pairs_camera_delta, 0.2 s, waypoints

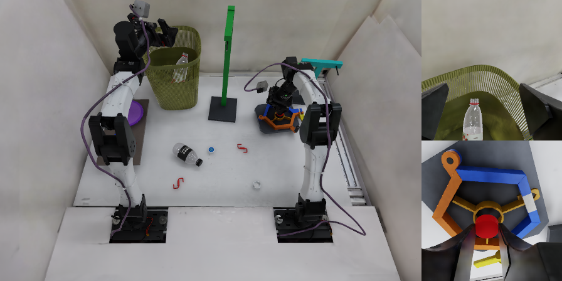R 307 -137 1076, -25 41 88, 29 -83 47, 30. L -169 -413 868, 45 -83 33, 87 33 -36, 89. Camera 943, 0 -50 -87

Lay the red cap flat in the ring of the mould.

R: grip=-13 | L: position x=-4 y=+12 z=-12 rotation rx=+0.0 ry=-0.2 rz=+0.1
